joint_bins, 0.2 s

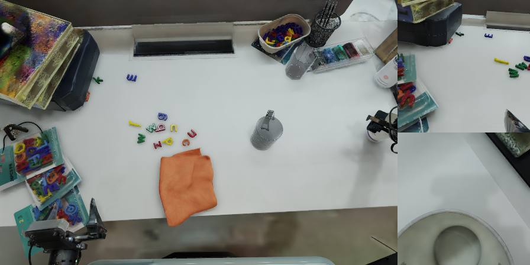R joints -32 111 79 -21 -1 0, 417 -569 61, 49 -31 -81, -54 -84 0, 64. L joints 3 3 1 -8 -1 -1, 241 306 117, 98 3 -20, 3 -100 3, 88. Camera 158 11 755, 37 -3 -93, -6 -100 0

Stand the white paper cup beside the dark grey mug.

128 126 132 122 128 128 181 128 128 128 128 128 128 255
